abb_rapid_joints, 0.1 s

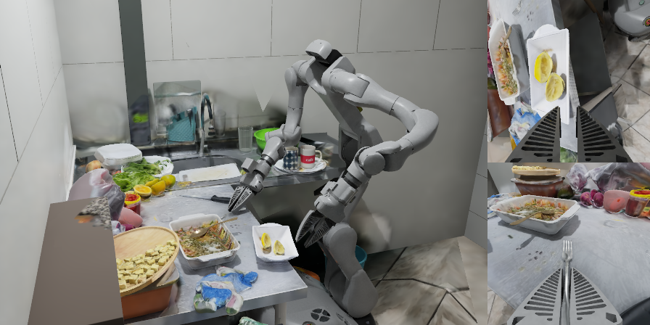R joints -51 -9 -49 -118 27 -51 -37, 471 156 22, 73 37 -58, 46 -89 0, 13. L joints 111 53 -57 -98 24 -37 -45, 363 556 75, 58 -13 -80, -77 22 -59, 28. Camera 986 1682 810, -33 -88 -34, -94 35 0
T_ROB_R: MoveAbsJ [-50.9,-8.8,-48.7,-118.0,27.2,-51.4,-36.9], vmax, fine, tool0;
T_ROB_R: g_MoveTo 13.2;
T_ROB_L: MoveAbsJ [111.2,53.4,-57.2,-98.3,24.2,-36.5,-44.9], vmax, fine, tool0;
T_ROB_L: g_MoveTo 28.3;

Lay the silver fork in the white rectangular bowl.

T_ROB_R: MoveAbsJ [-50.9,-8.9,-48.9,-117.8,27.0,-51.1,-36.9], vmax, fine, tool0;
T_ROB_R: g_MoveTo 0.0;
T_ROB_L: g_MoveTo 27.5;
